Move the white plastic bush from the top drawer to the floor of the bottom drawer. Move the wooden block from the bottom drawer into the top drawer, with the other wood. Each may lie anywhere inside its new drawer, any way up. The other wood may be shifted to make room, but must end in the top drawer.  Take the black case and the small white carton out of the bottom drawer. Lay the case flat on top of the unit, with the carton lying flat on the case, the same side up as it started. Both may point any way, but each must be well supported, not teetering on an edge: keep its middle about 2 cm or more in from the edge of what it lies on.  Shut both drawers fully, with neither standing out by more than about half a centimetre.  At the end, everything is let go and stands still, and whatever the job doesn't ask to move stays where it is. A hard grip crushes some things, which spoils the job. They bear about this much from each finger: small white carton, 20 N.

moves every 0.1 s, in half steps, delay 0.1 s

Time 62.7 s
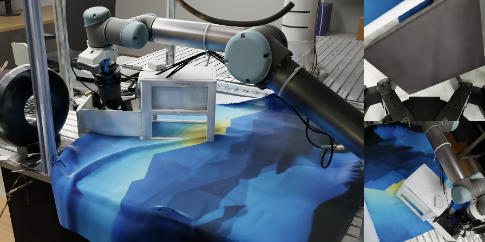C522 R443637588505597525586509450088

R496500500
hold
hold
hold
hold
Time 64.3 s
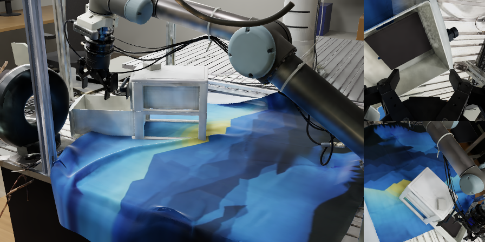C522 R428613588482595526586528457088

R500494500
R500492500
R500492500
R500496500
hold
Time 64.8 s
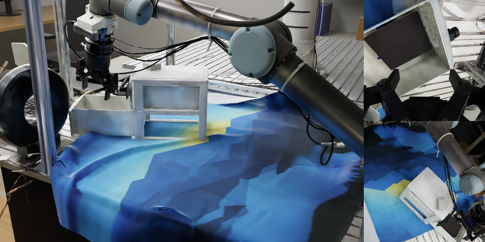C522 R428613589482595526586528458088

hold
R505500508503504499500
R511502515506506496500
R514504520506508496500
R510508514504504495500
R512510509
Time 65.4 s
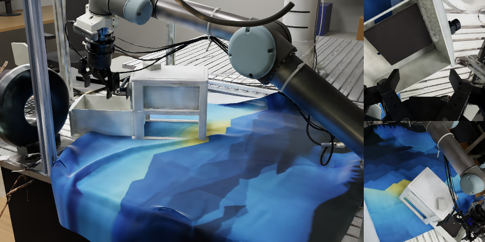C522 R430612591485594530585528455088

R517510506
R518508503502502501500
R516500504
R515498501
R513500501
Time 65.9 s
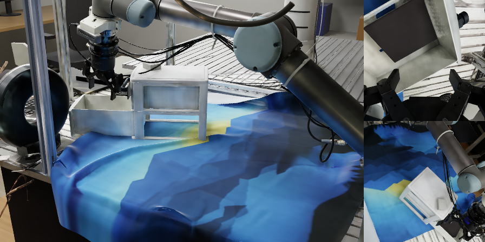C522 R434613592486594531585528455088

R513502501
R512502502
R510502502
R512502502
R510502502
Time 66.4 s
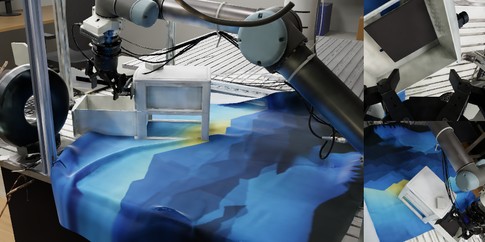C522 R436613592486594531585528455088

R510502502
R508502501
R508502501
R508502501
R506502502
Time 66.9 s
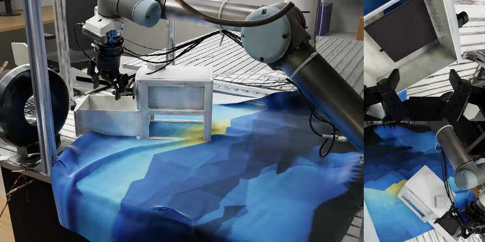C522 R437613591486594531585528455088

R507502503
R507502503
R507502503
R508502501
R508502501
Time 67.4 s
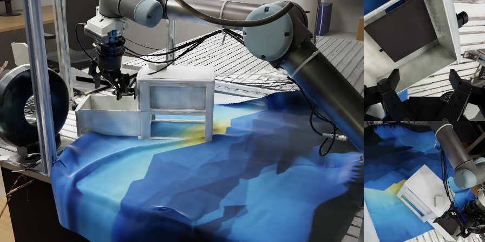C522 R438613591486594531585528455088

R508502501
R506502502
R506502502
R506502502
hold
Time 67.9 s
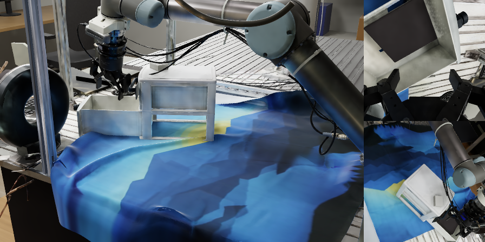C522 R439613591486594531585528455087

hold
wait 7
R500502496507504494500
R501502492512510490500
R502506484521518484500
R502512479525522484500
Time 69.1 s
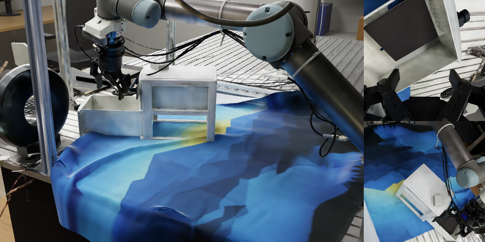C522 R440613590495591540583527451087

R508518479526524482500
R515522484522522483500
R515520489516518487500
R514522492511512489500
R513526494508510490500
